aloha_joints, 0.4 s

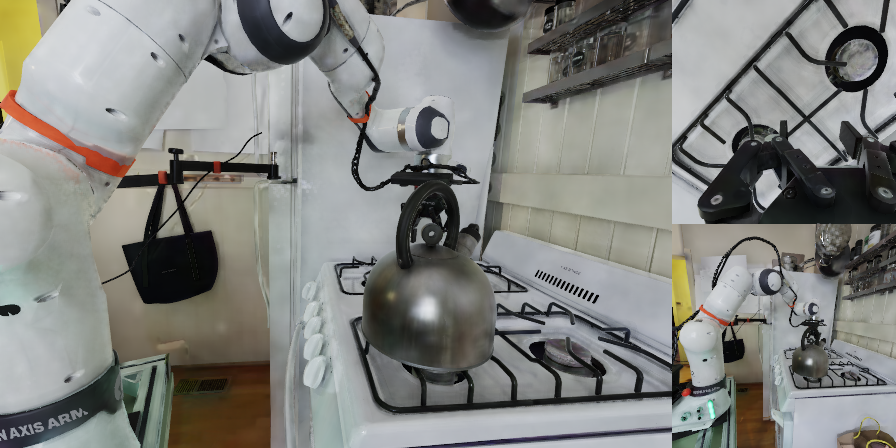R joints 6 33 12 -83 -6 115 -9, 683 193 123, 0 2 -100, -46 89 2, 57. Camera 159 -394 290, 41 90 -17, 91 -41 3
[0.111, 0.576, 0.204, -1.448, -0.110, 2.008, -0.151, 0.65]

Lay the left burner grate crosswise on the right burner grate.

[0.143, 0.626, 0.196, -1.380, -0.129, 1.991, -0.106, 0.65]
